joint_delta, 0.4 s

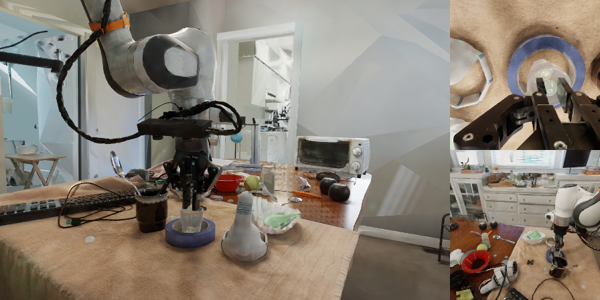R joints -2 8 6 -142 -3 150 -18, 473 38 78, 0 0 -100, -42 91 0, 16. Camera 176 -395 244, 67 74 -9, 75 -67 3

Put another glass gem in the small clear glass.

R500498500497500499500484
